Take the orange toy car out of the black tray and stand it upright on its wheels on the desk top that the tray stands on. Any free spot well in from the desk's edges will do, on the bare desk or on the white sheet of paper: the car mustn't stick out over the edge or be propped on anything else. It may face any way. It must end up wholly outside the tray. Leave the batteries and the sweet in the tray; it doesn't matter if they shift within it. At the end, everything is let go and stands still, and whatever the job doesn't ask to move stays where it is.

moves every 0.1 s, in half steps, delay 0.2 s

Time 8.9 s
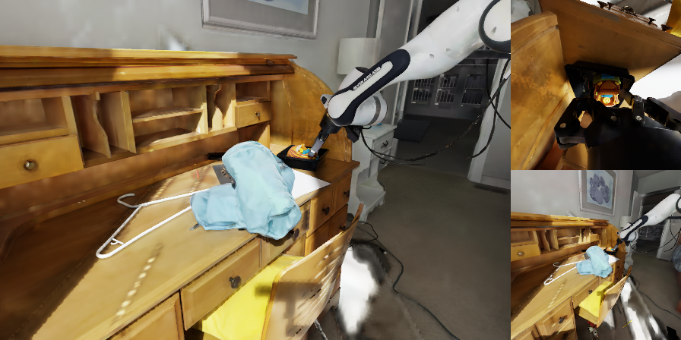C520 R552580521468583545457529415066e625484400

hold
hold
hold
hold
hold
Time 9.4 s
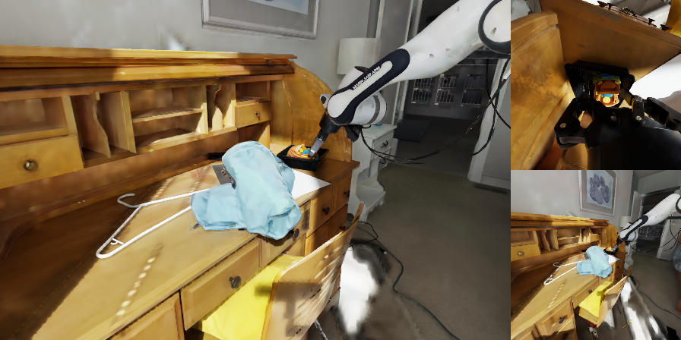C520 R552580521468584544458529414066e625484400

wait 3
R498500499500502500460
R500500497500502500460
R500500497500500500460
R500500497501500498460
R501502498501500498460
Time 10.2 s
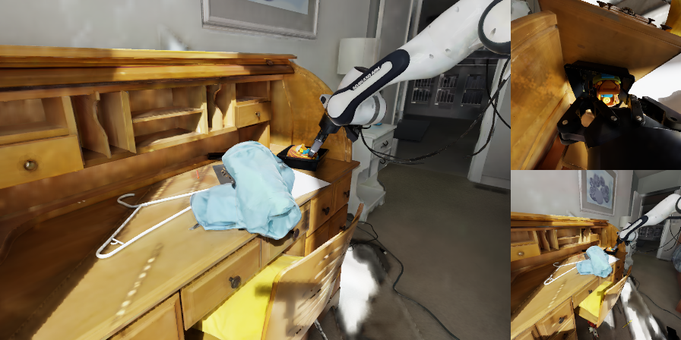C520 R551580521468584544457529414049e625485400

R501502498500500500460
R501502498500500500460
R501502498500500500460
hold
hold
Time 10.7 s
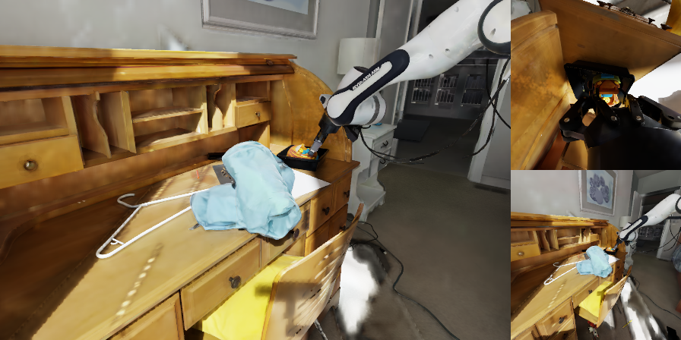C520 R551580521468584544457529414044e625484400

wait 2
R502476501
R502450501
R502410504
R502374504
R503390500
R505420493
R507458487
R508484486
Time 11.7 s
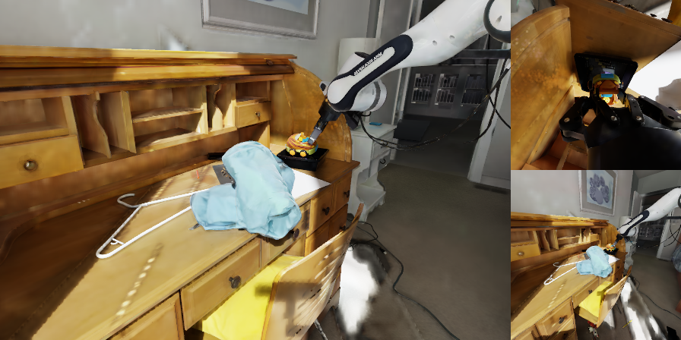C520 R551567523468583545457530415044e626479398

R508494486
R506494492
R503490495
R500490500
R499492502
